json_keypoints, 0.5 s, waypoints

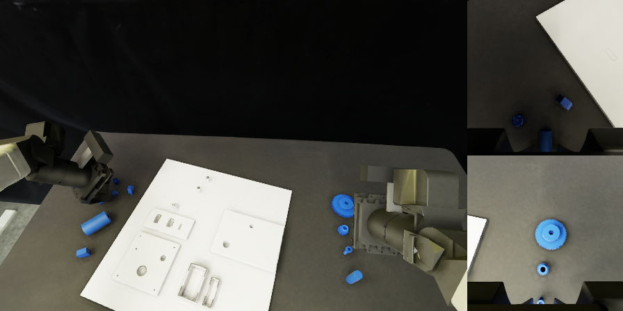R 395 -252 79, 57 0 -82, 0 -100 0, 26. L 472 364 17, 36 -36 -86, -71 -71 0, 26. Camera 198 -25 569, 62 9 -78, 10 -99 -3
{"right": {"points": [326.1, -252.3, 177.2, 394.9, -229.5, 78.9, 394.8, -275.2, 78.8]}, "left": {"points": [428.6, 407.9, 120.0, 455.8, 348.0, 17.0, 488.3, 380.5, 16.9]}}

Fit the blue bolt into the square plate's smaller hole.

{"right": {"points": [310.3, -248.9, 160.7, 381.6, -222.0, 64.4, 381.9, -274.0, 64.2]}}
